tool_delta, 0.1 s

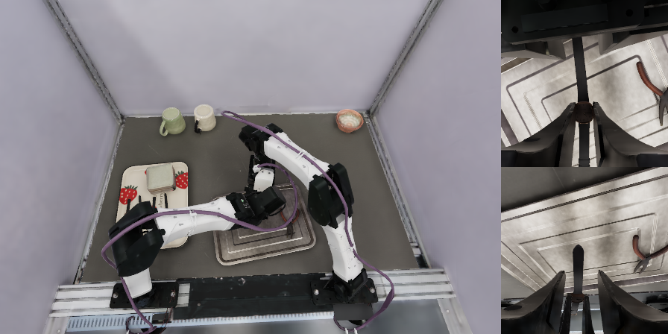R 45 821 428, 0 100 0, 99 0 -11, 36. L 33 817 362, 14 72 68, 98 2 -22, 19. Camera 918, 1 85 53, 100 -1 0

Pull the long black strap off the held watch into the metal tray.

R497502501499498500501 L501499498500500500481
